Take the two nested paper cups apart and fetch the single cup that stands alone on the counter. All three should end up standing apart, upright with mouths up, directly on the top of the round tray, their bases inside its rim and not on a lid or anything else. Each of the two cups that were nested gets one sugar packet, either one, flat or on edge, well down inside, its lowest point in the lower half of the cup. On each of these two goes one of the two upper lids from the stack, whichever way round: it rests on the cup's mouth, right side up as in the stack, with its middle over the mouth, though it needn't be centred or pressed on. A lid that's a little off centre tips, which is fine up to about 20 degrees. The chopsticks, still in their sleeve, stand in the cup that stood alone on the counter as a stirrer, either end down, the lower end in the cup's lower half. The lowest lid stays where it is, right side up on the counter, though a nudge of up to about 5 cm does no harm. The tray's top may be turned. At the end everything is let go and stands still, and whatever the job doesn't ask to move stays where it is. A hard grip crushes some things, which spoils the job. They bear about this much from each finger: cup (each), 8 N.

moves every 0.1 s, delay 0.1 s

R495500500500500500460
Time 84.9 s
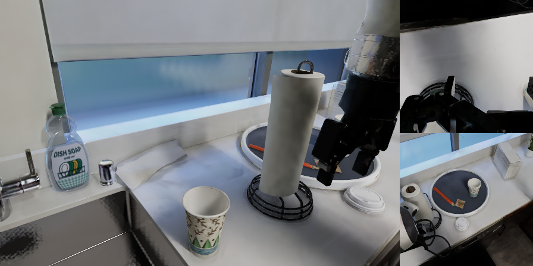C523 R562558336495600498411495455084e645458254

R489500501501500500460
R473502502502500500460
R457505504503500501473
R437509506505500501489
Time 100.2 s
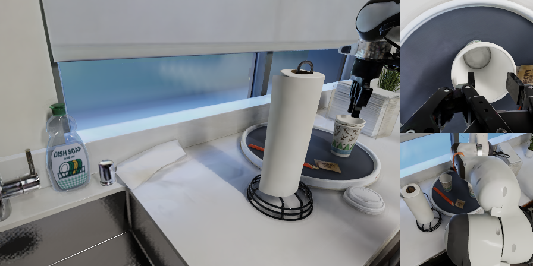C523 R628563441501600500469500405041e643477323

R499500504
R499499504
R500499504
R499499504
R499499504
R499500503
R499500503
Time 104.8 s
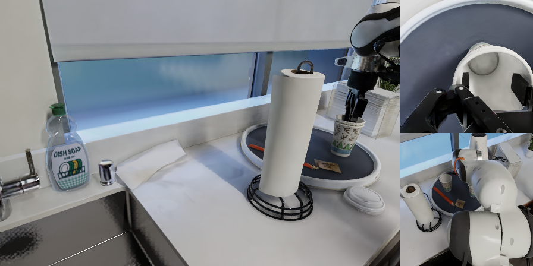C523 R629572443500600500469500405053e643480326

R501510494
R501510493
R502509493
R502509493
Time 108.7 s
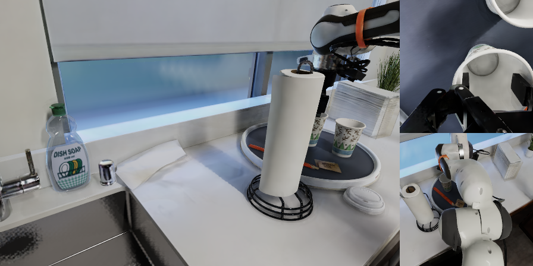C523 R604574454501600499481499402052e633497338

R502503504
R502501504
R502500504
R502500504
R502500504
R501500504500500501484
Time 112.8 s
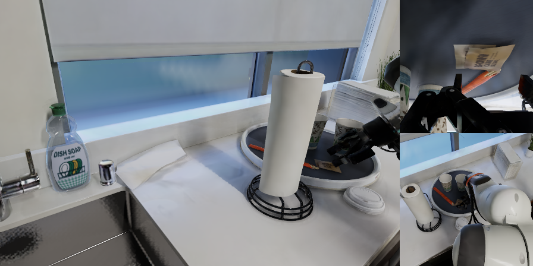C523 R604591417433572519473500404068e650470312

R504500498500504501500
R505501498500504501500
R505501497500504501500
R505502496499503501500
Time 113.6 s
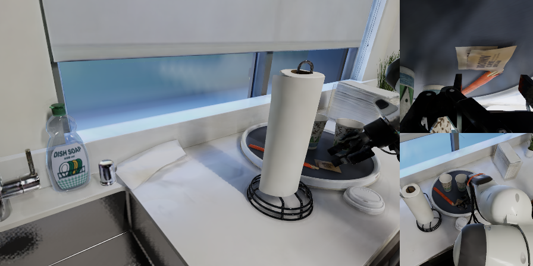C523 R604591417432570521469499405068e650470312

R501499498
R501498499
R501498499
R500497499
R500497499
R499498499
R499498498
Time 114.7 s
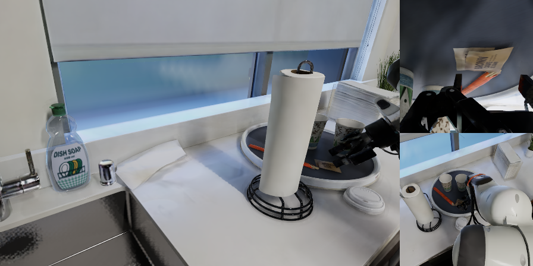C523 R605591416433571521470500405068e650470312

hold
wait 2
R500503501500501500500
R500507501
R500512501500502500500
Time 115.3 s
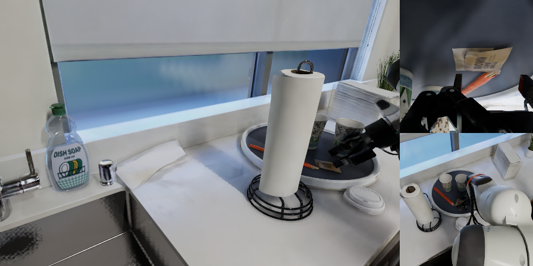C523 R605591416433571521469499405068e650470312

R501516502
R501517503
R500517504
R500515505
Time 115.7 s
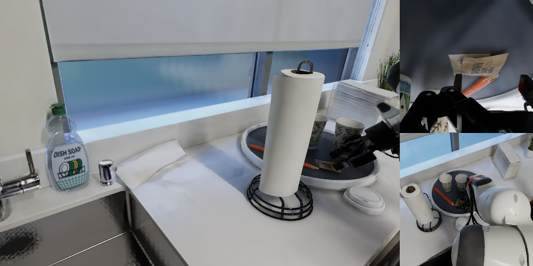C523 R605593415433571522468499405068e649470312

R499513506
R499511507
R499510507
R499510507
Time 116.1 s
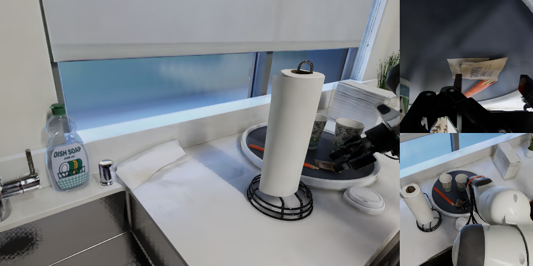C523 R605594415433571522468499405068e650470313

R499509507
R499506507
R498502507
R499502505
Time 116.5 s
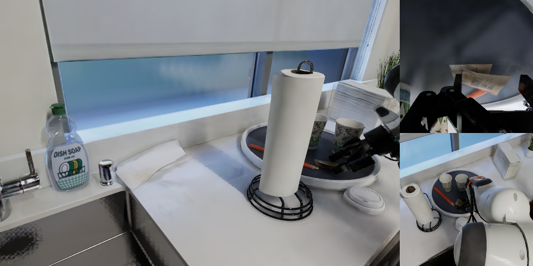C523 R605596415433571522468500405068e650471314

R499500503
R499498502
hold
R499498499
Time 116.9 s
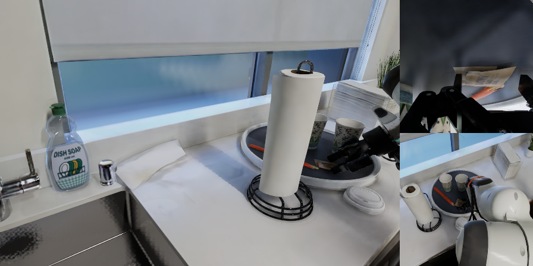C523 R605596417433571522468500405068e651472315

R499498499
hold
hold
hold
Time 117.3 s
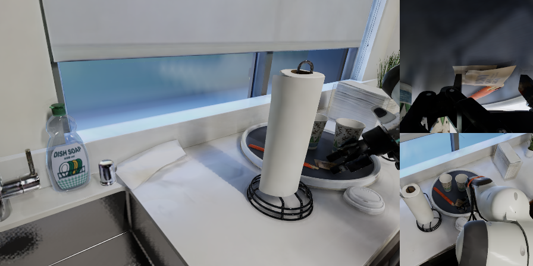C523 R605596416433571522468500405068e651472315

R502499499
R501499499
R501499499
R501499499
R501499499
R501499499
R501499499
R501499499
R501499499500500500470
R501499499500500500470
R501499499500500500470
R500501496499500500486
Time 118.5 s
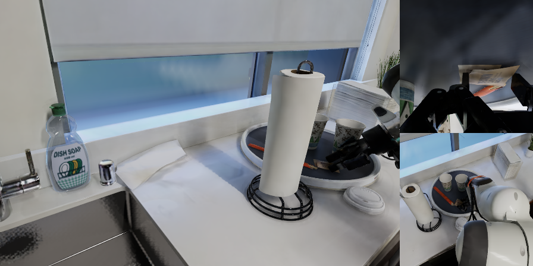C523 R605596417433571523468500405049e651472315

R501501496499500500489
R501501496499500500490
R501501496499500500490
R501501496
R501501496
R500501496
R500501496
R500497496
R500493496
R500483493498500496490
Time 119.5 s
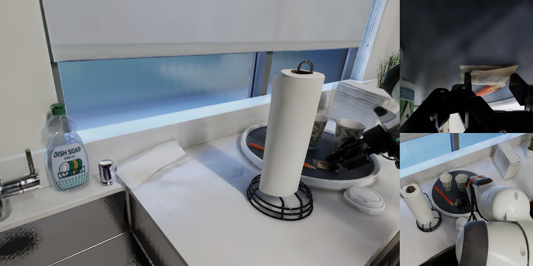C523 R605596417433571523467500405048e650471314

R500473492498500493490
R501455492496500485490
R501440493494500479490
R503430501492500472490
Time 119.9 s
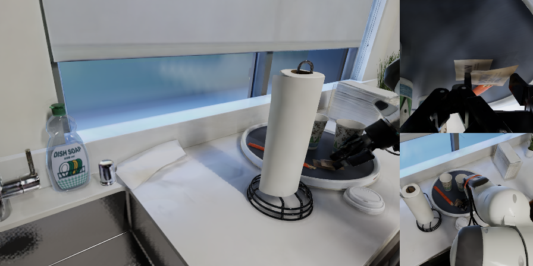C523 R607589414442579517468497405048e647468308

R506426508492501468490
R514429523492502466490
R520435536491502465490
R528447551489502465490
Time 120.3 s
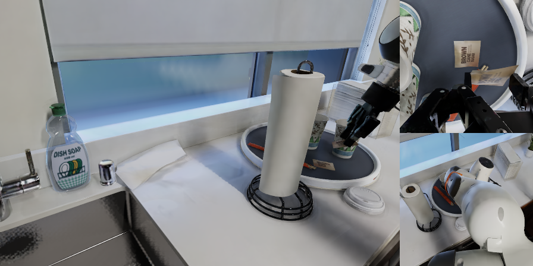C523 R611569413476597507466499406048e641463300

R533457563488502465490
R532473572489501469490
R529488577490501473490
R523502572492501479490
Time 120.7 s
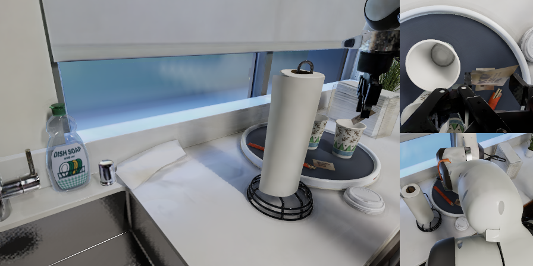C523 R624554424514599495465500406048e640469311

R518509565494501484490
R510511551496501490490
R503509539498501494490
R498504528500500497490
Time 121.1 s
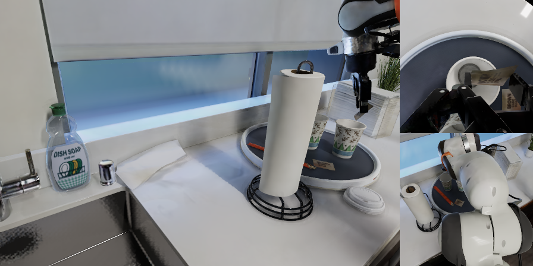C523 R631558436527595488464498407048e638481327

R494500520
R493497516
R493497513
R493499513
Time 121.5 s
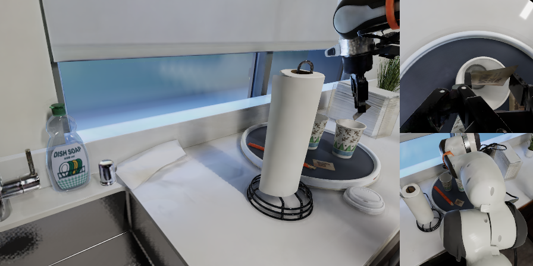C523 R632558438527595487463498407048e637485330

R493500512
R494500512
R496499512
R499496510
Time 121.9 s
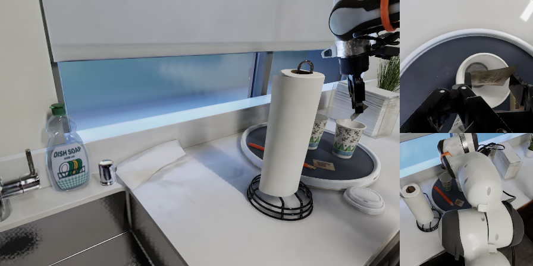C523 R630559440529595488464499407048e636487332

R501494506
R502494503
R502496500
R501498499
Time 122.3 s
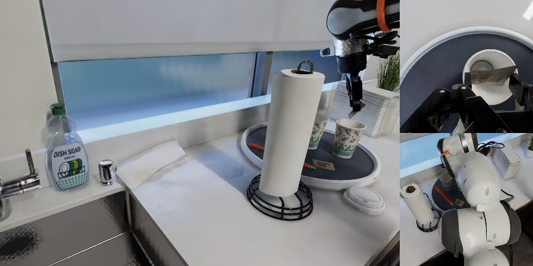C523 R630557442529595489464500407048e635488333

R500500498
R500501498
R500501498
R500501498
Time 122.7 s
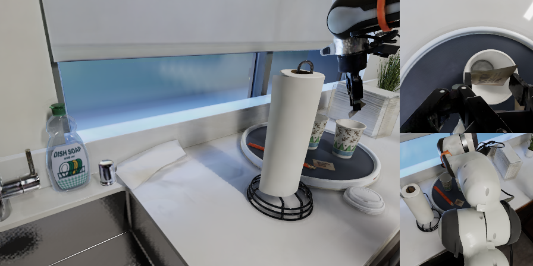C523 R630558442529595489464500407048e635488333

R500501498
R500501498
R500501498
R500501498
R500501498
R500501498
R500500498
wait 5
R499503498
R499507496
R500515493
R500521490
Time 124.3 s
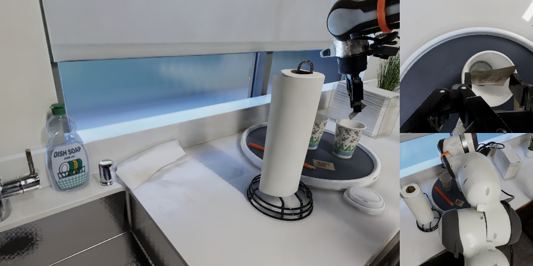C523 R630560441529595488465499406048e636488332

R500526491
R499527492
R498526495
R498524497502503500490
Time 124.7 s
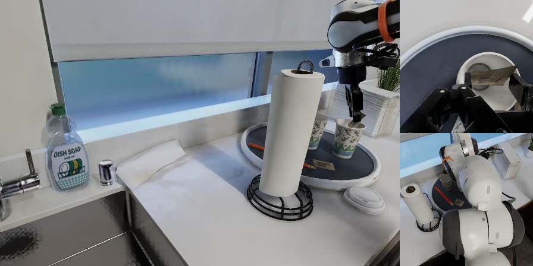C523 R631568439529595488466498406048e637486331

R498519499502503500490
R499514500502503500490
R499508501502503500490
R499504502502503500490
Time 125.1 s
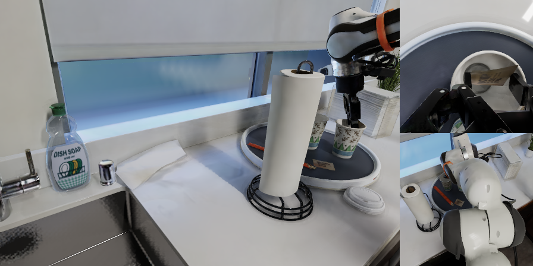C523 R630573438529595488466498406048e637486331

R499501503502502500490
R499500503502502500490
R499500503502502500514
R499500503502502499505
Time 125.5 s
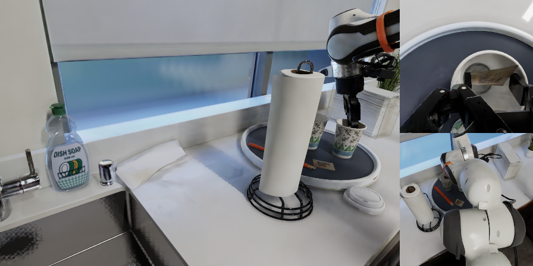C523 R630573438529595488466498406048e637486331

R499500502502502499505
hold
hold
hold
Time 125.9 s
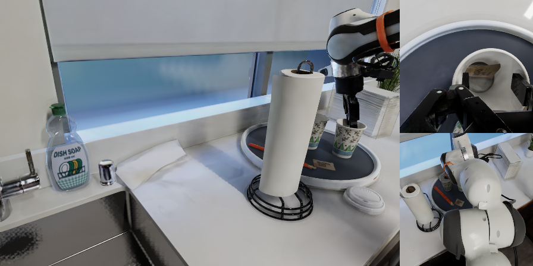C523 R630574439528595489464500407053e637486331

hold
hold
hold
hold
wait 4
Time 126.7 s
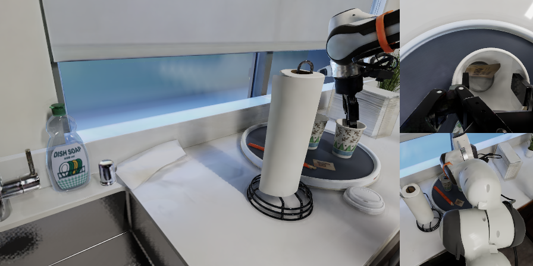C523 R630573439529595489464500407053e637486331

hold
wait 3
R500495500
R500489500
R499484499500500501500
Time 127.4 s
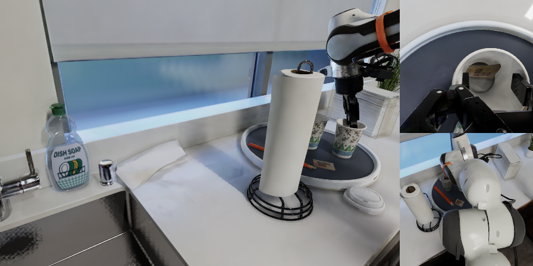C523 R630573439529595489464501407053e637486331

R497481497
R488482488501502506509
R478485480503503510509
R464489467508505520509
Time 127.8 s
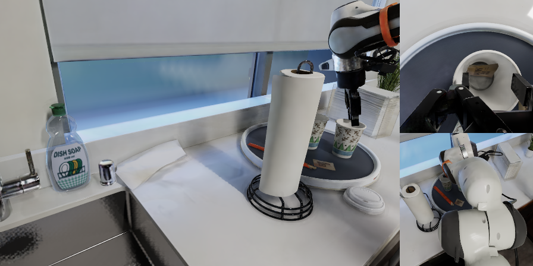C523 R629568438528596492463502407061e637482327

R455491458512506528500
R454495449515508533500
R458498444517509535500
R466507448517508533500
